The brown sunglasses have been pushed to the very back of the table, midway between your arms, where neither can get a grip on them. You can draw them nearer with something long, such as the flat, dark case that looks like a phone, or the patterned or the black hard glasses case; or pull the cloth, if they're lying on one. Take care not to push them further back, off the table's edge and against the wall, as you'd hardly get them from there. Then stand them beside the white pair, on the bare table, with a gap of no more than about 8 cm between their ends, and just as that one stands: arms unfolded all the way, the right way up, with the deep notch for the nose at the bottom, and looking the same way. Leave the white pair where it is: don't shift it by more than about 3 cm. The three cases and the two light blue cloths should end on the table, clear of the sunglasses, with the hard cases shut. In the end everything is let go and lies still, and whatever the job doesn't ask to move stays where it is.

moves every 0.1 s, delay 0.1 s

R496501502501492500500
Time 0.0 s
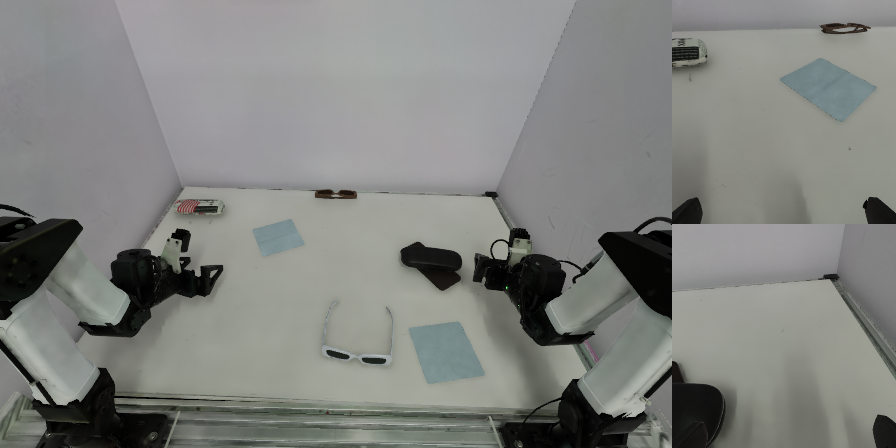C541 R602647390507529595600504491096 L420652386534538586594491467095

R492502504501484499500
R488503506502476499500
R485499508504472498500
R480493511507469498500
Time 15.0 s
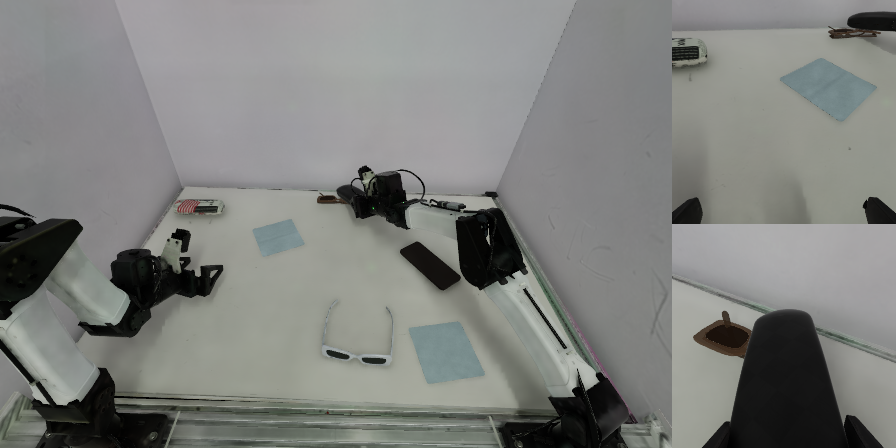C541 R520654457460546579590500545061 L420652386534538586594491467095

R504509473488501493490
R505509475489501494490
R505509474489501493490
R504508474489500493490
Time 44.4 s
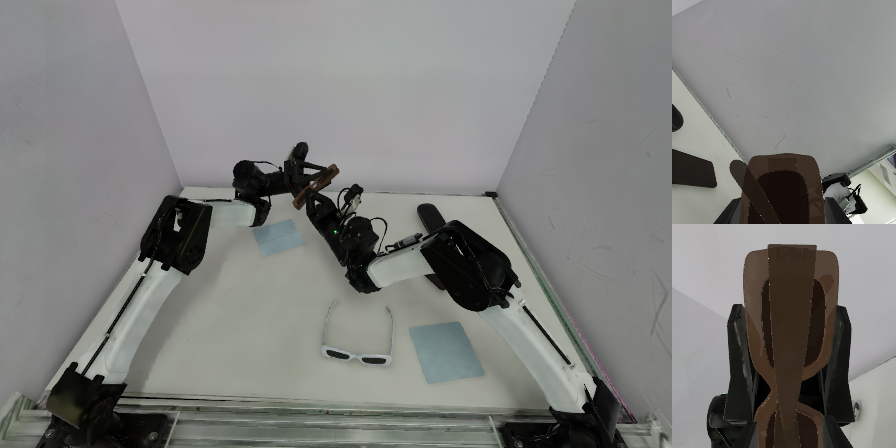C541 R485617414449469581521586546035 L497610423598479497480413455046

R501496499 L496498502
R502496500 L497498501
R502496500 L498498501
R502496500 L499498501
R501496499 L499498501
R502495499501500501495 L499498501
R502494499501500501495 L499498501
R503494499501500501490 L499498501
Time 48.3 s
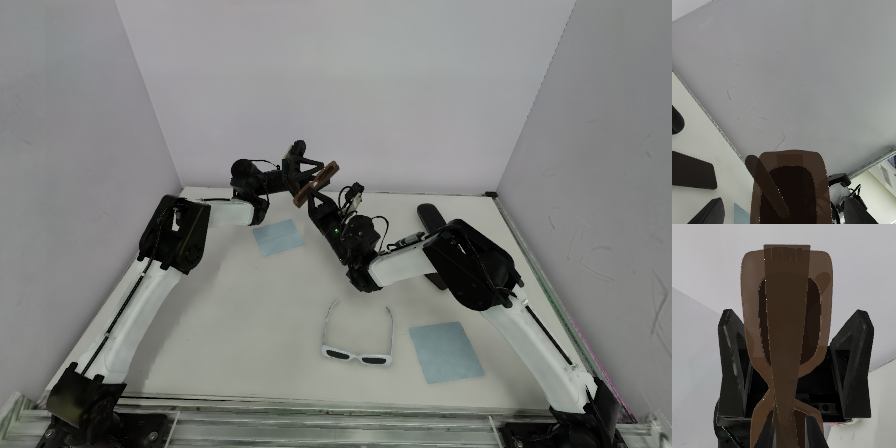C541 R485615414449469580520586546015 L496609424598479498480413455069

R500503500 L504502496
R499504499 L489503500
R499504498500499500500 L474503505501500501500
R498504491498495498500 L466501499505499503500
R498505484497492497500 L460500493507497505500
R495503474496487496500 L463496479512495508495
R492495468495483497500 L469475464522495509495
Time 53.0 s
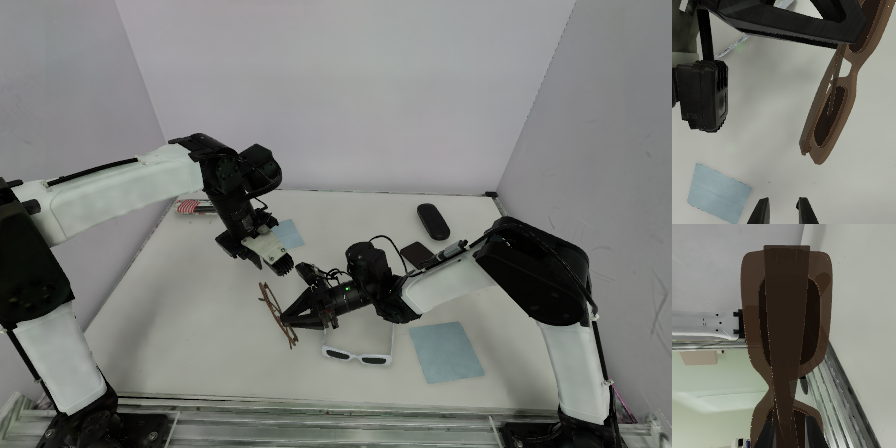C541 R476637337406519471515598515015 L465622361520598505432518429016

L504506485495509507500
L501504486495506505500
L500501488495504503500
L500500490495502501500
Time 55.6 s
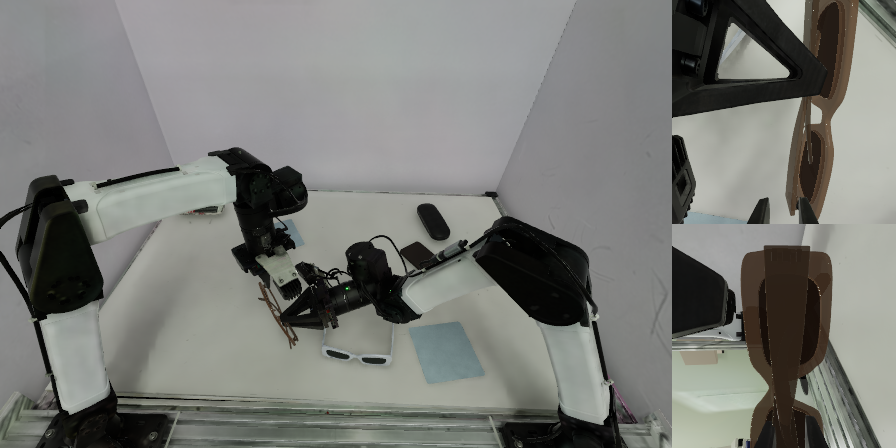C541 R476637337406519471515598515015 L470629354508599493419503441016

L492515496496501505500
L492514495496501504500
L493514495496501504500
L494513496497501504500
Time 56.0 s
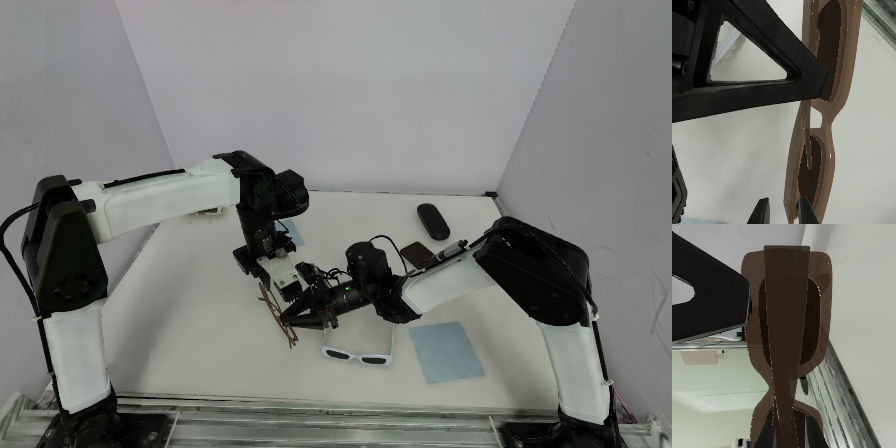C541 R476637337406519471515598515015 L470631353507599492419501441016

L495512497497502503500
L495511497497502503500
L495510497498501503500
L495509497498501503500
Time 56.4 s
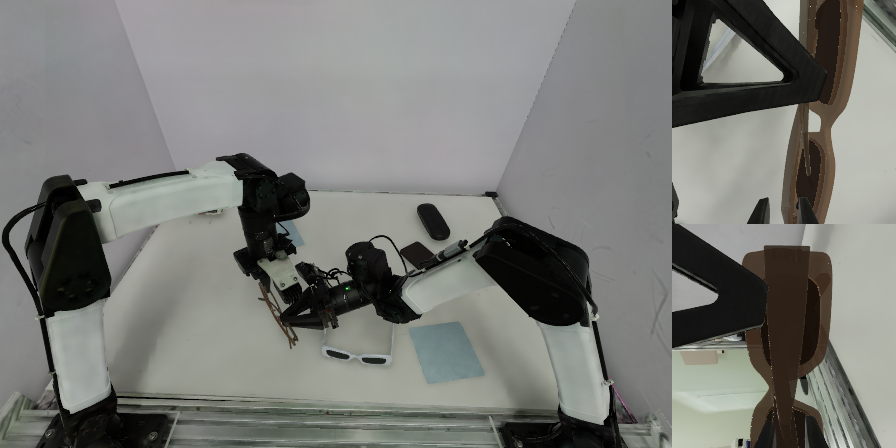C541 R476637337406519471515598515015 L470632353506599491419499441016

L495508497498501502500
L495508497498501502500
L496507497
L498504499
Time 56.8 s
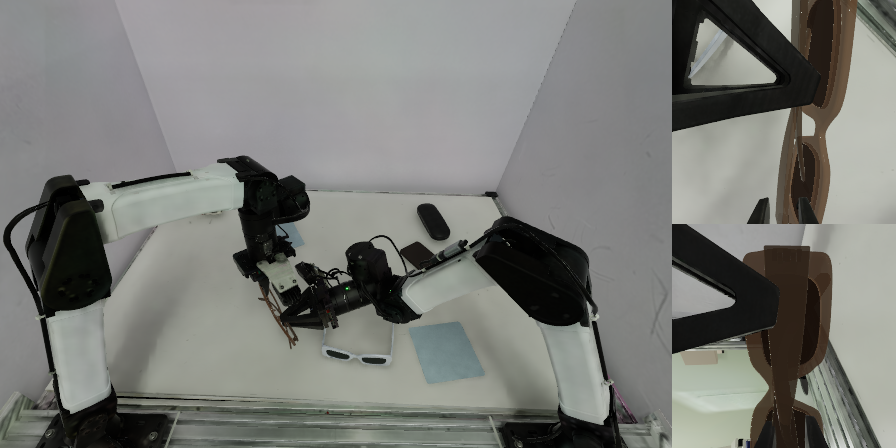C541 R476637337406519471515598515015 L469634352504599489419497441016

L499502500
hold
L500500501500500500495
L501500502500500500495
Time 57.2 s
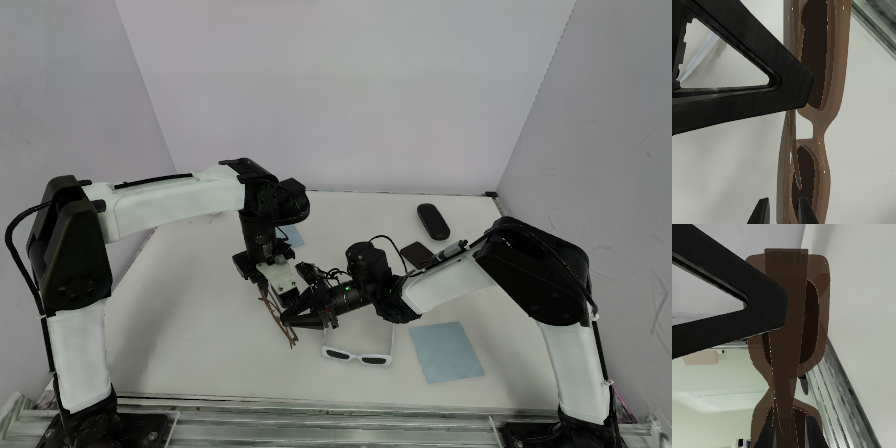C541 R476637337406519471515598515015 L468635352503599488419496442015

L501500502500500500493
L502499502501500500494
L502497502501500499495
L502497502501500499495
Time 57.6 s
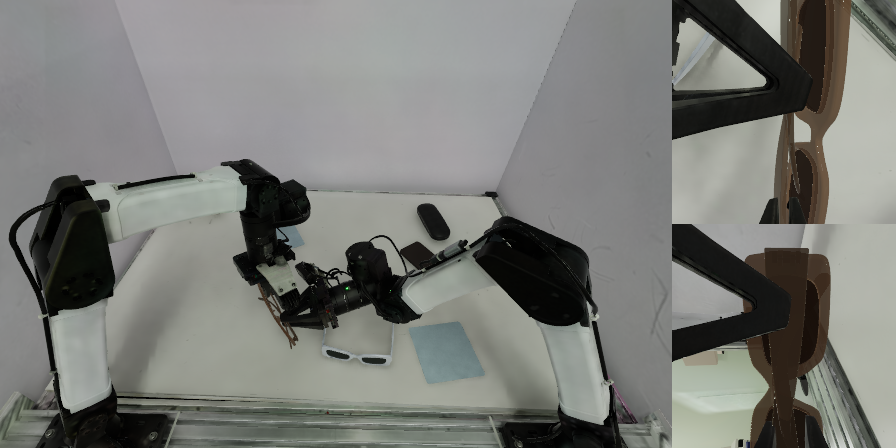C541 R476637337406519472515598515015 L468635352502599487418495442005

L502496502501500499495
L502496502
L502497502501499499505
L502497502
L502497502
L502497502
L502497502
L502497502
L502497502
L501497501
L502498501
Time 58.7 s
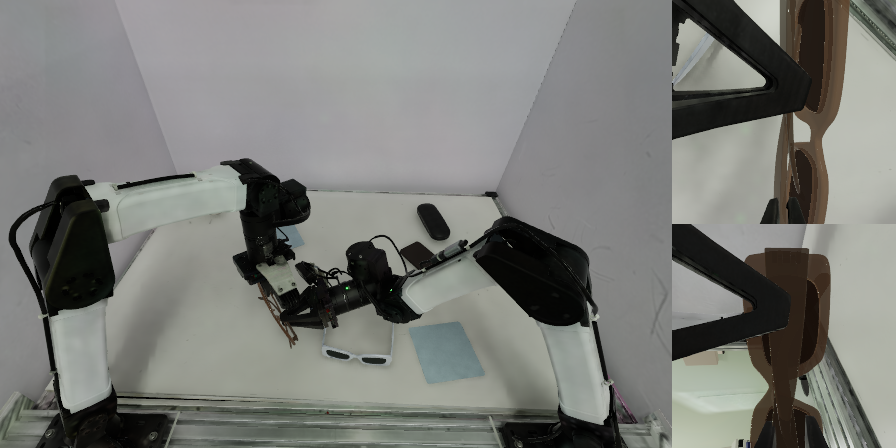C541 R476637337406518472514598515015 L468635352502599488418495443004

L501499501
R500502499 L502499501
R500502499
R500502500
R500502500
R500502499
R500502499
R500502499
R500502499 L500499502501500499514
R500502499 L500497502501500499505
R500502499 L499498502
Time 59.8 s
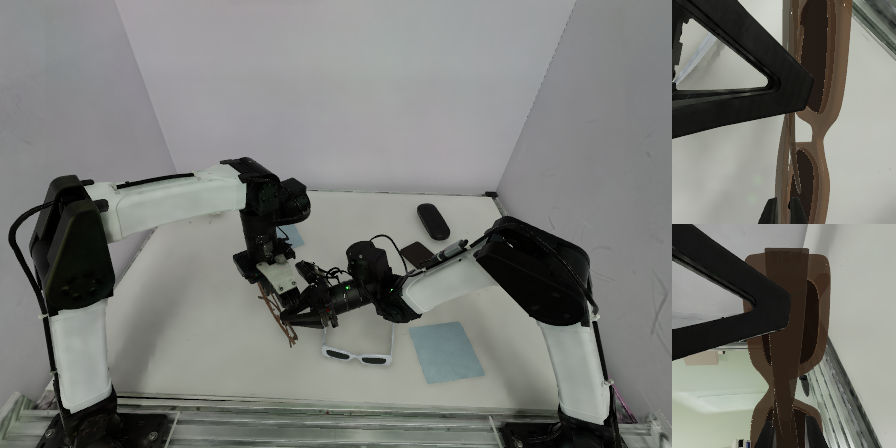C541 R476636337406518472514598515015 L469634353503599488419496442010

L496499499499501501495
L496500499499501501495
L496500499499501501495
L496501499499501501495
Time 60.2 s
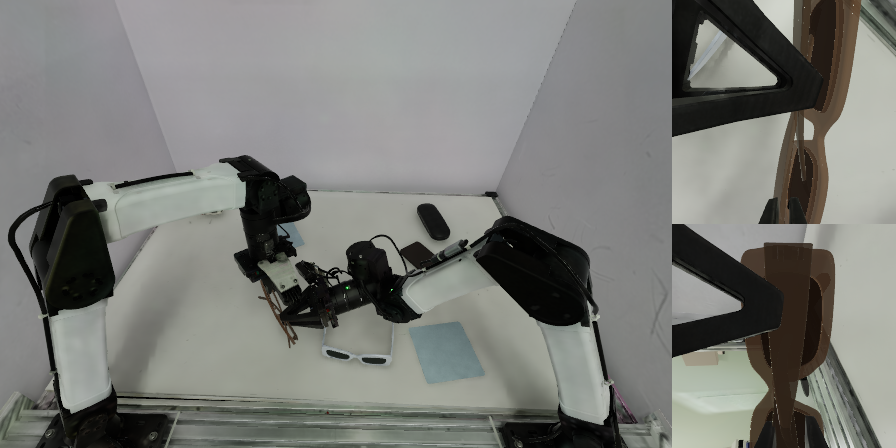C541 R476637337406518472514598515015 L469634353504599489419497442005

L496501500
L496501500
L496501500
L497501500500501501505
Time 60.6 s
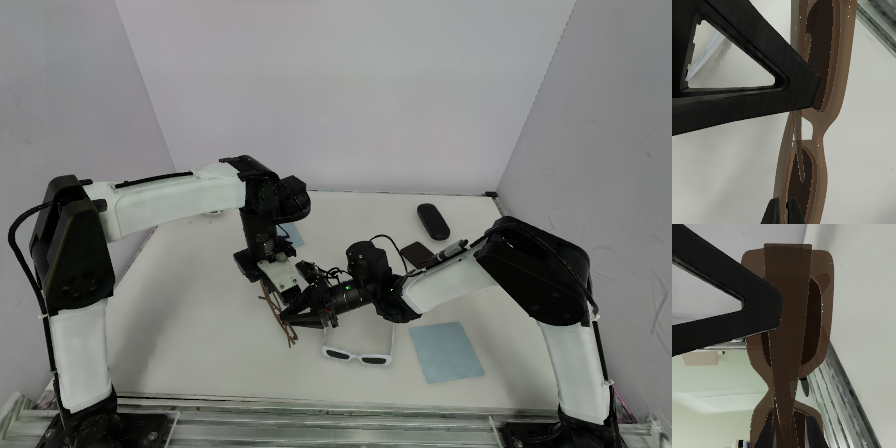C541 R476637337406518472514598515015 L469634353504599489419497442004

L497501500
L498501500
L498501500
L498501500
L498501500
L498501500
L498501500
L498501500
L498501500
L498501500
L498501500
L498501500
R504500505500505500500 L493502499499492499500
R508498510500511500500 L488502499498484497500
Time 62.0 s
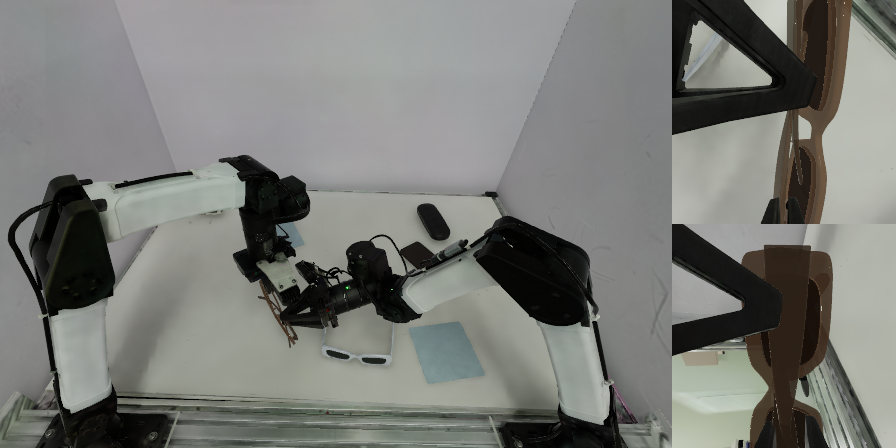C541 R476637337406519472515598515015 L469634353504599488418496442004

R511497515500516501500 L485501498498477496500
R513491518501519503500 L485496498499473494500
R513488519500519504500 L485493497500472495500
R513488521500519504500 L485493497500471495500
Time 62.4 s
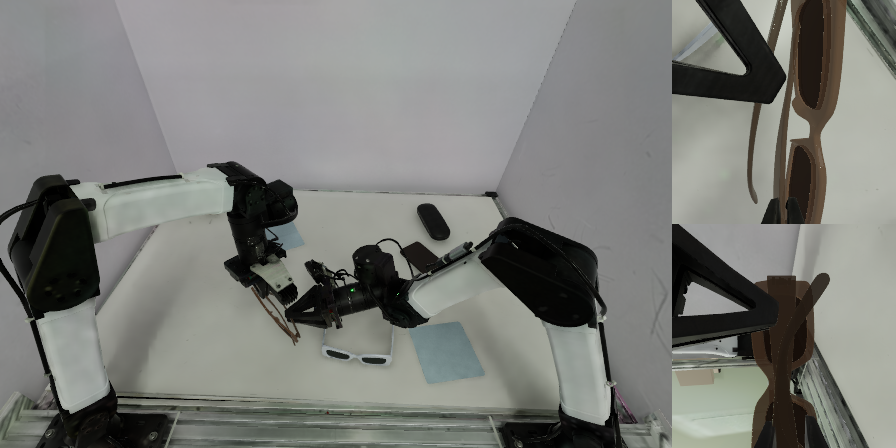C541 R478638341403520485518597514015 L464636351509599485431496428003

R513489522500520504500 L487494498500471495500
R513491522499520504500 L488495498500470495500
R513491523499521505500 L489495498500470496500
R513491523499521505500 L489495497500470497500
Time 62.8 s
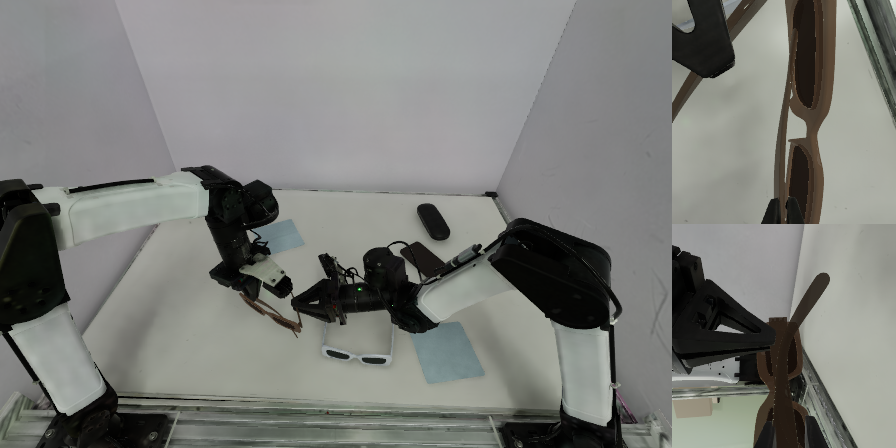C541 R481636346402518502519597513015 L460636350516598487452497412003

R512491524499521505500 L490494497500470497500
R513492525498522504500 L490495496500469497500
R513492527498522504500 L490495496500469498500
R513493528498523504500 L491495495499469498500
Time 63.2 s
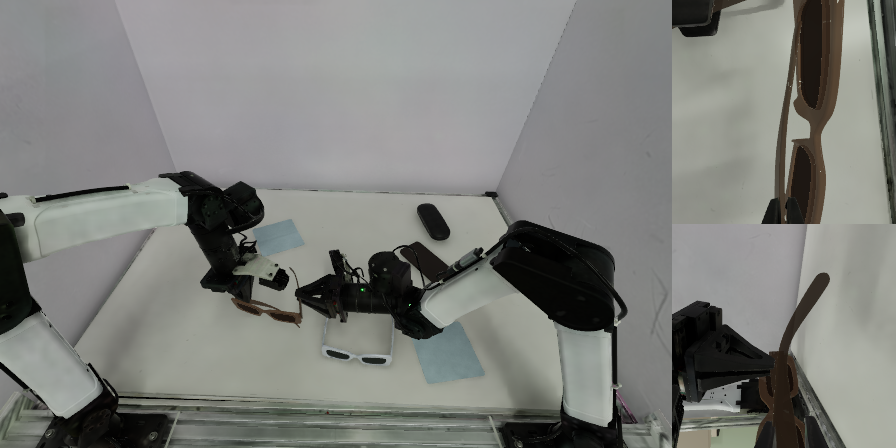C541 R482635351403516518518598511015 L457636348522597492478497403003

R513494525498524504500 L492495499499469499500
R513495523499525504500 L492496503499469499500
R513496516499525504500 L493496510498469499500
R514497513499525504500 L493496514498469498500
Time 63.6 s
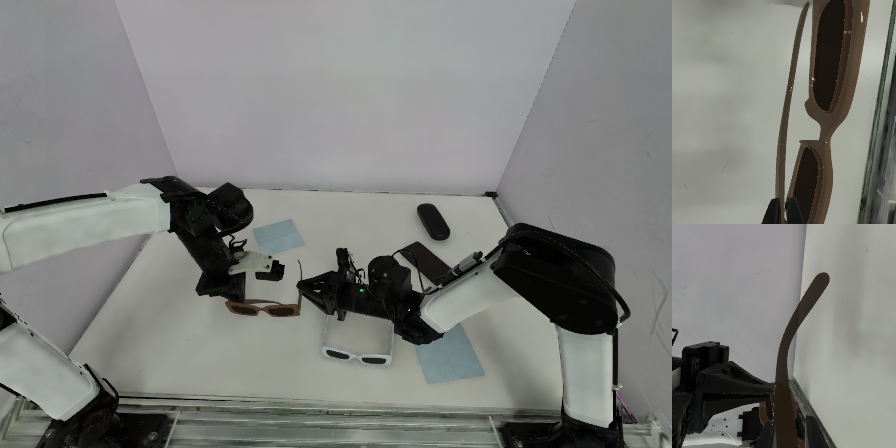C541 R482634355407514534518598508015 L454635347524597497505496400003

R515497510499526504500 L494496517497469498500
R516496509500527505500 L494495519497469498500
R517496509500527505500 L495495520497470498500
R517496510500528505500 L496495521497470498500
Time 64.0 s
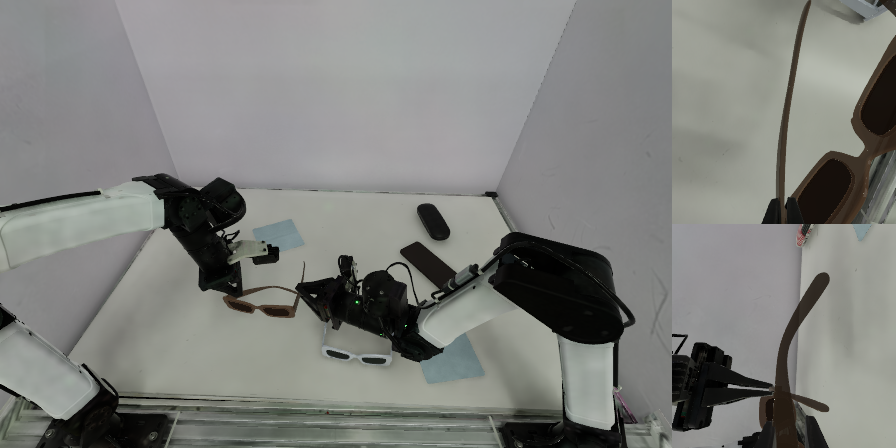C541 R482634353414513549518598505015 L452635352526597501533492406003

R517496511500528505500 L496494523497470499500
R517497511500528505500 L496494524497470499500
R516497510500528505500 L496495526497469499500
R514498510500528505500 L495496525497469500500
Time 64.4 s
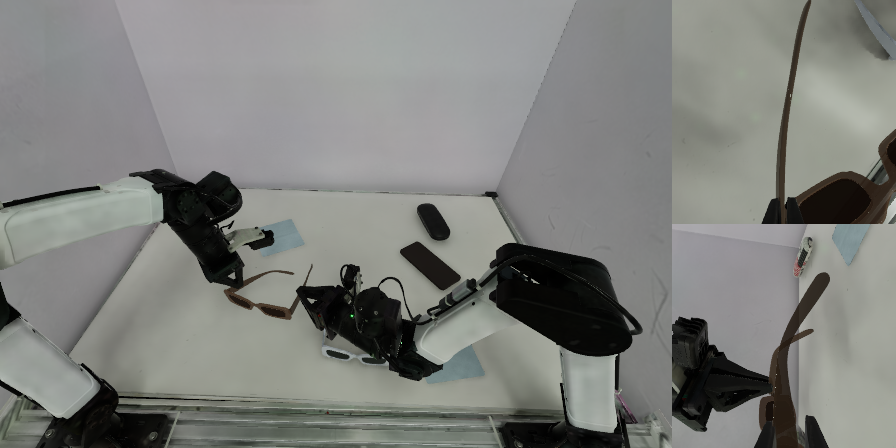C541 R483633352424512564518598502015 L452634357527596505557488419003

R513499512500523505500 L495497521498477501500
R512500512500522505500 L496497520499478502500
R511499512500520504500 L496497519500480502500
R509499510500520504500 L496497519500480502500
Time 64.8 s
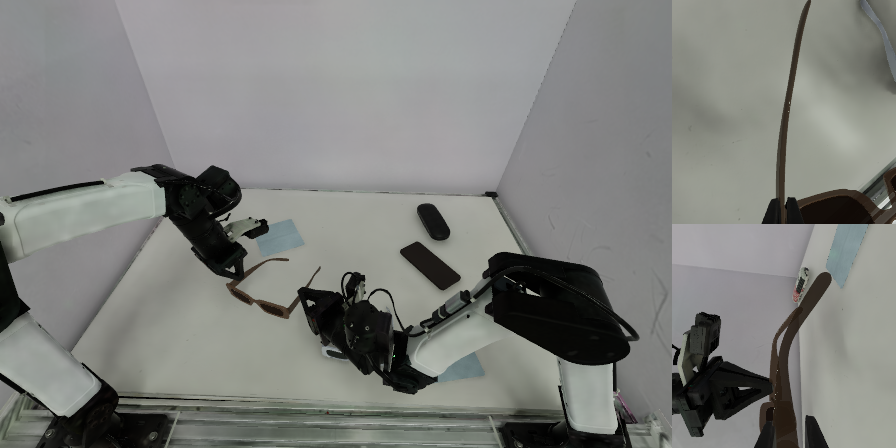C541 R484633351435510576516599500015 L451633361527596507573484434003

R508499508500516504500 L497497516500485502500
R509500508500516504500 L499498516500486501500
R509500508500516504500 L499498516501486501500
R508500508500517504500 L499497517500484501500
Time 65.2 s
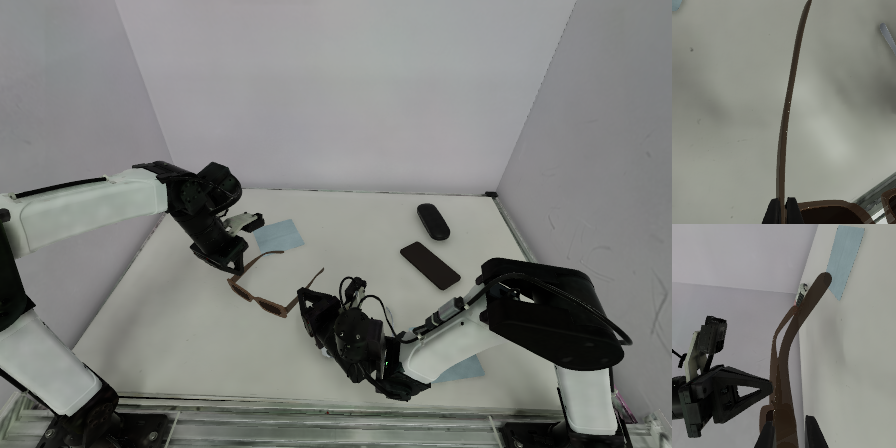C541 R484633351443509581516599499015 L450633364525596509582484445003

R508499508500517504500 L499497517500484501500
R509499509500514504500 L500497515501488501500
R509500509500511504500 L500498510501492502500
R509500509500509504500 L500498508501495502500
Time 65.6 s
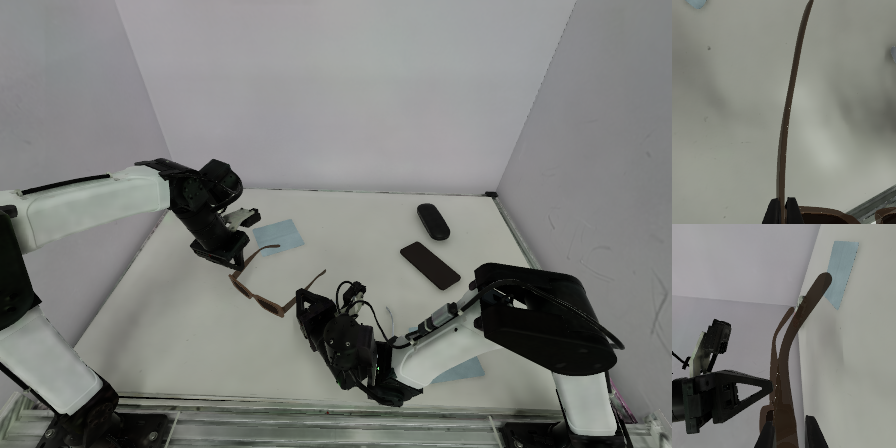C541 R484633350449509586515599499015 L450633366524596511588483455003

R509500509500509504500 L500498508502496502500
R509500509500508504500 L500498508502496502500
R509500508500508504500 L500497508502497502500
R508500507500506503500 L501497507502497501500
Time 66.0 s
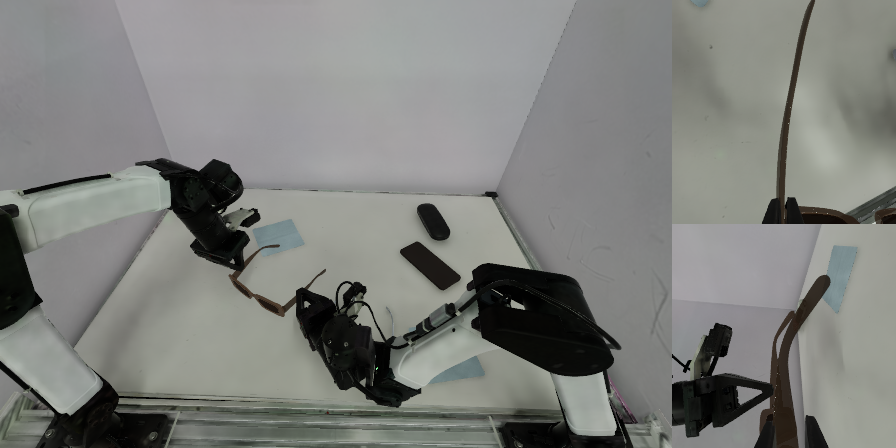C541 R484633351451508587515599499015 L450633366524597511588483456003

R507499506500505503500 L500497506502498501500
R505499504500503502500 L499497505502498501500
R503500502 L498498505
R502501501 L498499504
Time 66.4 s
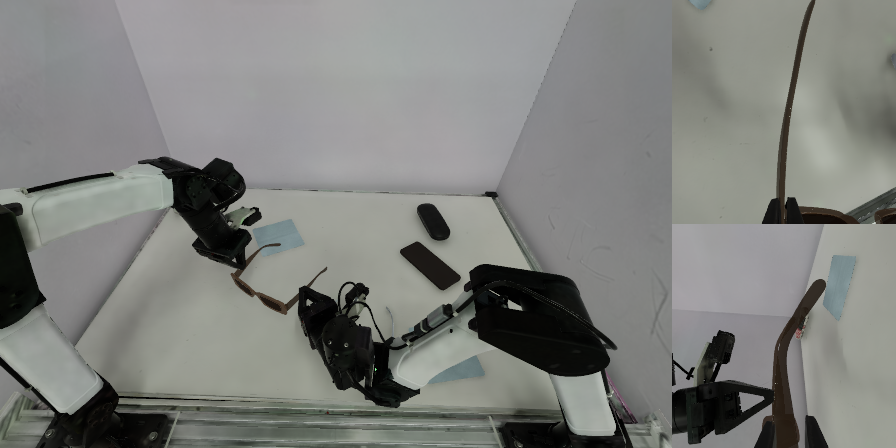C541 R485633352455507589512599499015 L451633367524597511589483457003

L497500504
L497500504
L497500504
L497500504
L497500504
L498500503
L498500503
L498500503
L498500503
L498500503
L498500503
L498500503
L498500503
R502501498500500499519 L498500503
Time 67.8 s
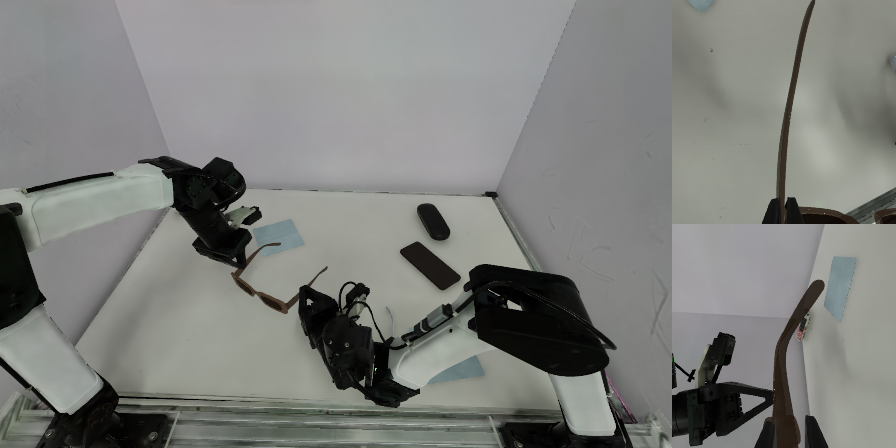C541 R485632352455507589511599498015 L451632367524596511589483458003

R503501497500500499519 L498500503
R511501488500499499517
R515499479500497499500 L513499490496504494500
R523495484501497496500 L519500484494505492500
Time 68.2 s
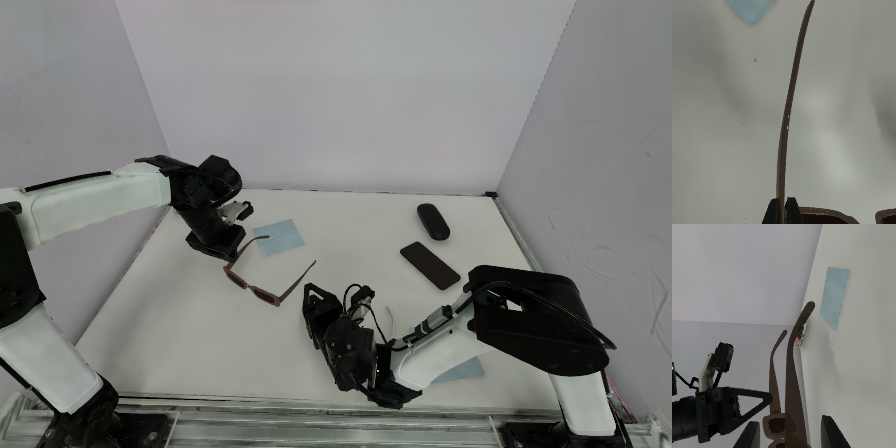C541 R488634353459507591511599497033 L445632372514597519592494462003

R525483490502497495500 L519501483494504491500
R523472509504498494500 L518504478493500492500
R521472523505498490500 L516506475493496492500
R520479533506498485500 L513509472493493493500
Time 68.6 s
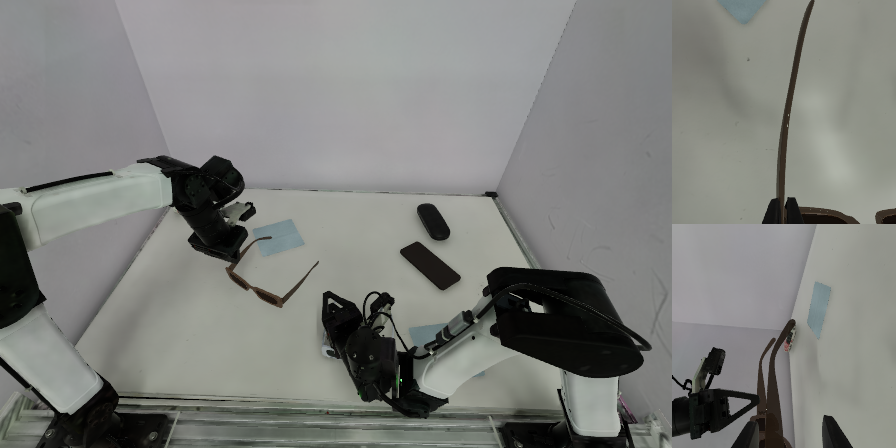C541 R499635351461509592517598497035 L447633371515597519592493462003

R519487536505497481500 L509512467493489493500
R517491533504495478500 L508511465495486494500
R514491530504493477500 L507510465495484494500
R517492528503493477500 L507511466496483494500
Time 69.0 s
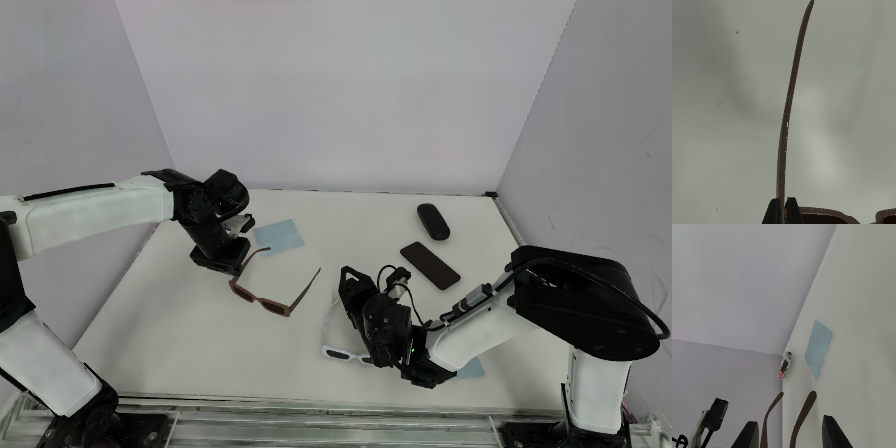C541 R507631362468509594526596499035 L448636365514598517595491470003

R520493527502493477500 L506513467495482495500
R521494525502493477500 L505515467495482495500
R522494523501492477500 L505516471495484495500
R523494523501492477500 L504518475496487495500
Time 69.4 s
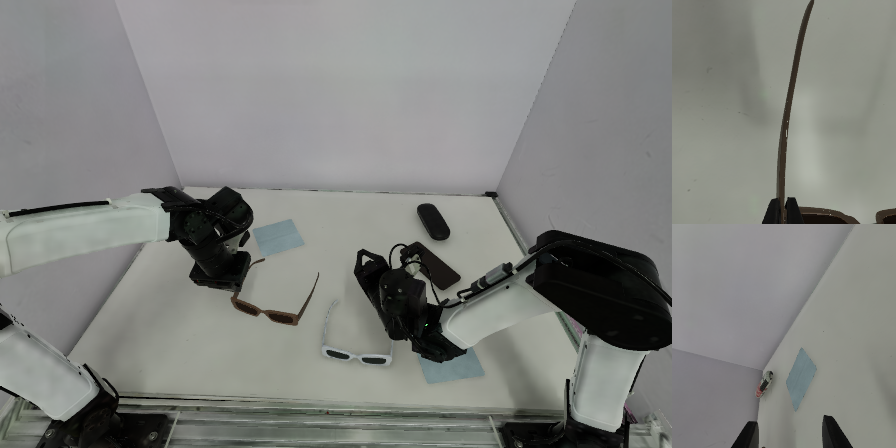C541 R518630375474513596544590500035 L450640356512598518599490488003

R523495522500492477500 L503519478496489496500
R525495521500492477500 L503522482496493496500
R526496519500492477500 L503523485497496496500
R527497517499491477500 L503525488497498496500
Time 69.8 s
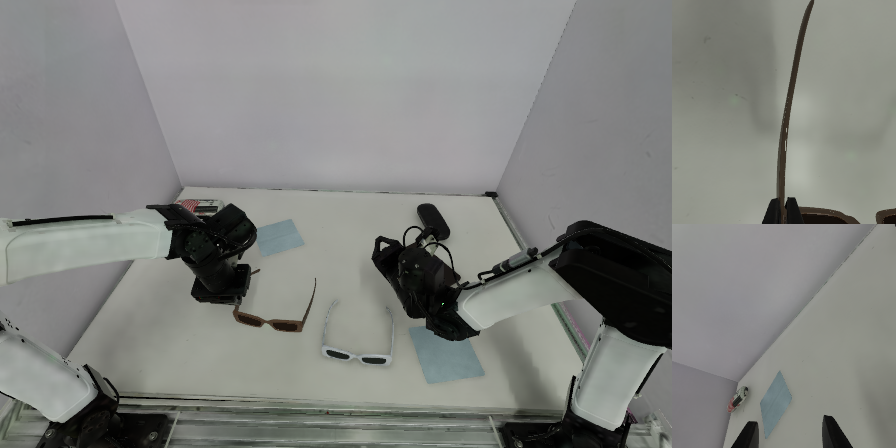C541 R530629384479517596558581499035 L450645353510598518599490498003

R528497515499491478500 L503518489497500496500
R528497512498491479500 L504512489497501496500
R526497509498491480500 L504508489497501497500
R515498505498490484500 L503508488496501497500
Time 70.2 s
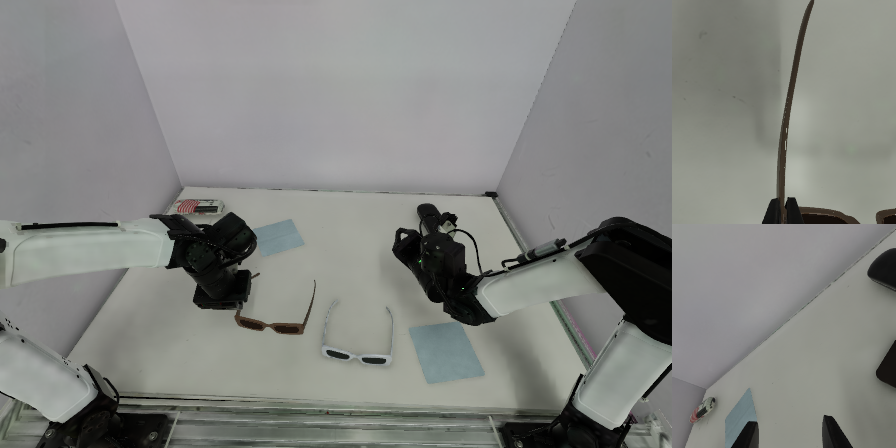C541 R543628391484521596571570497035 L450649353511597520599489500003

R511498503498490485500 L501508487495501498500
R508499502498490487500 L501508486495502498500
R508499502498491488500 L501506487495502498500
R507497501499491489500 L502503490496502498500
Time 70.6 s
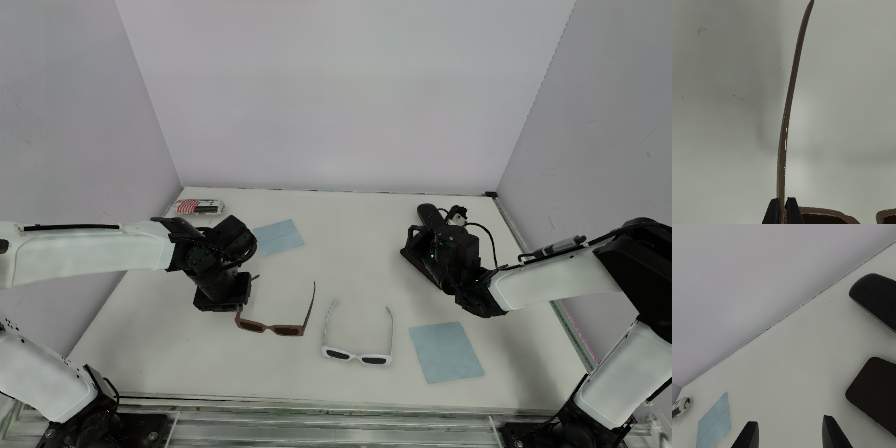C541 R550629394486524596578562496035 L450650352511598519599489500003

R504496500499491491500 L503499495498501498500
R501496499499491492500 L502498497
R500495499500492493500 L501498498
R499495499500492493500
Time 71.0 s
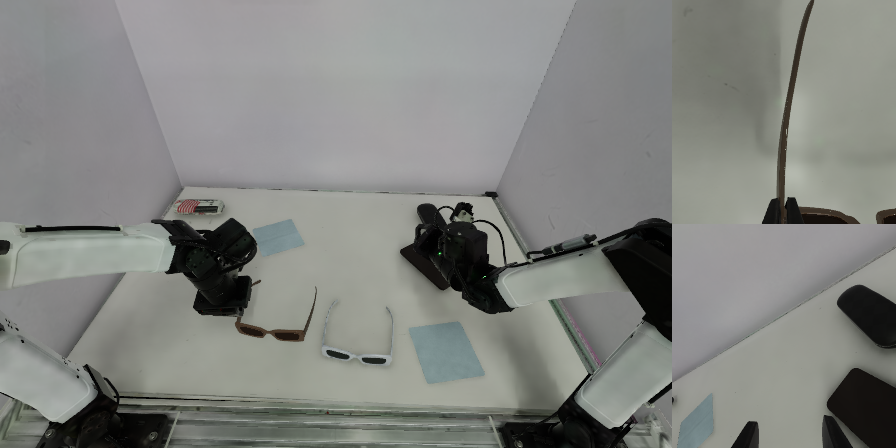C541 R555629395487526596582557496035 L451651350513598516599487500003

R500495499500492494500
R500494499500492494500
R498493499500492495500
R494494497500492496500
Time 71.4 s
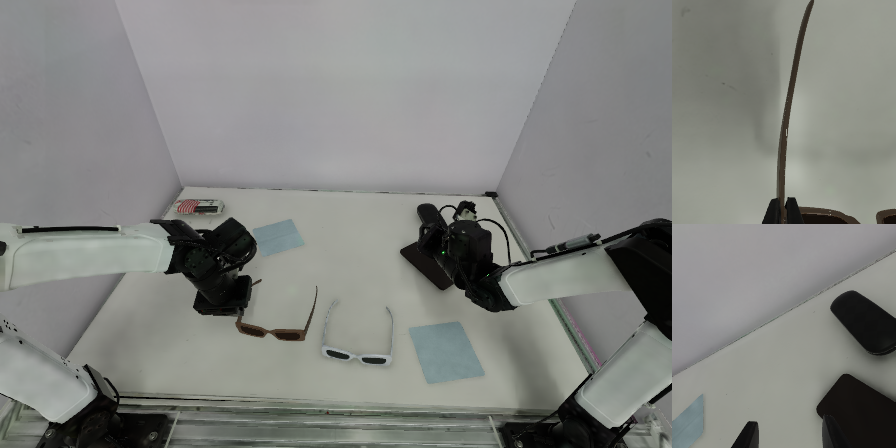C541 R557629396488527596584554495035 L451651350513598517599487500003

R492494497500492497500
R491494496500492498500
R491494496500492498500
R491494496500492498500
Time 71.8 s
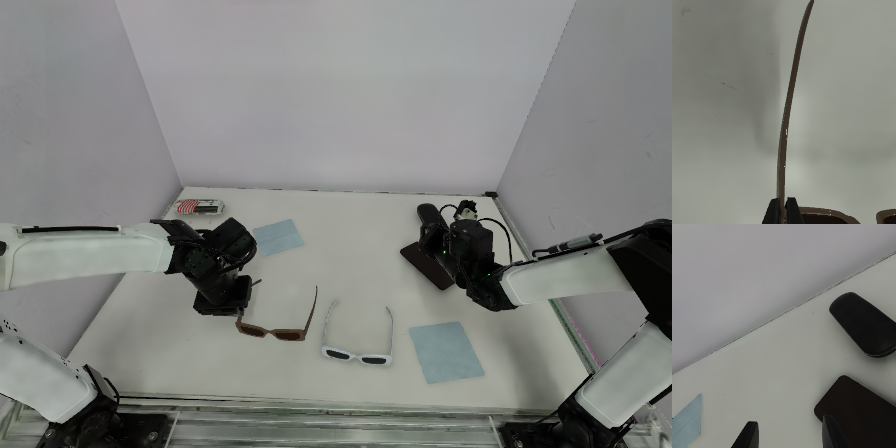C541 R558629396488527596585553496035 L451651350513598517599487500003

R493494497500493498500
R495497498500495499500
R497500499
R498502500
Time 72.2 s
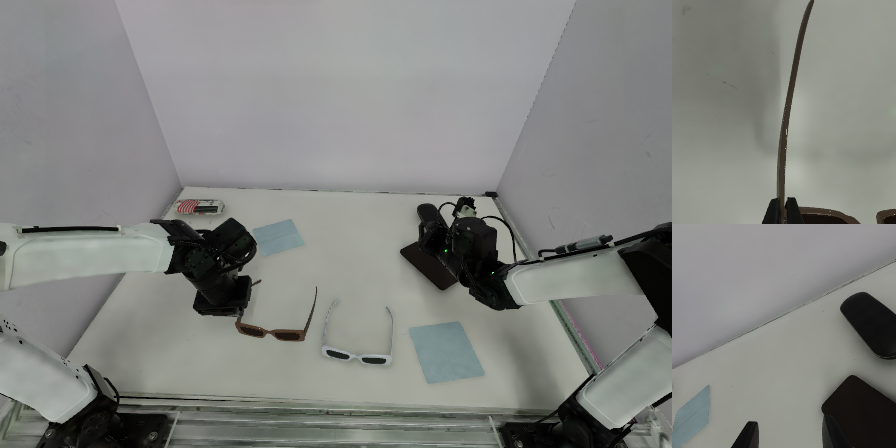C541 R556627396482527595585552501035 L451651350513598516599487500003

R500502500
hold
hold
hold
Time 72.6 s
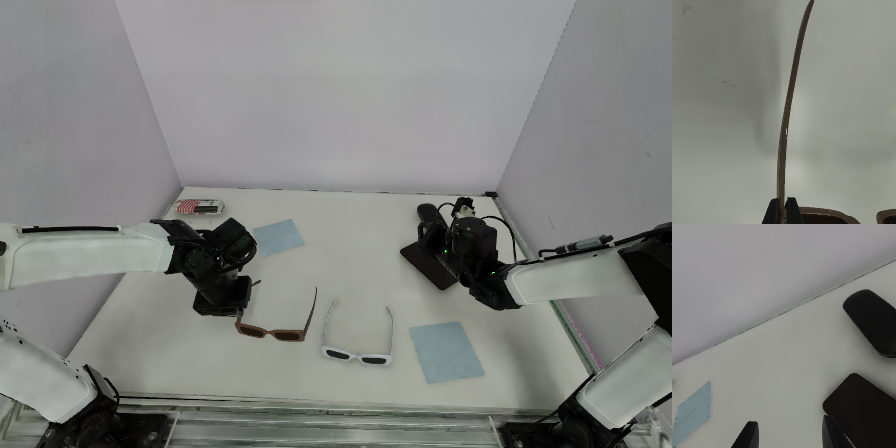C541 R555628395481527594586552502035 L451651349513598516599487500003

L500508500
L500513500500501499500
L500516500
L503516502
L505513505502501498500
L505513506502502498500
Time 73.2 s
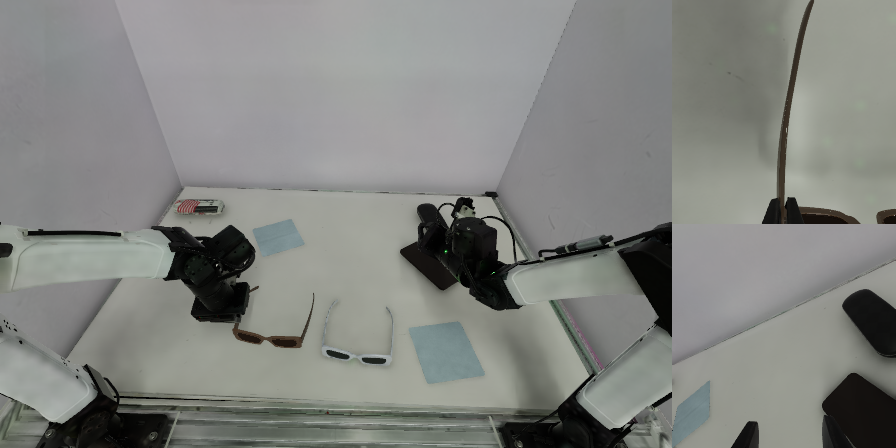C541 R555628395481527594586552502035 L449654348512598515599488500003

L505514505
L505512505
L505512505
L504512505
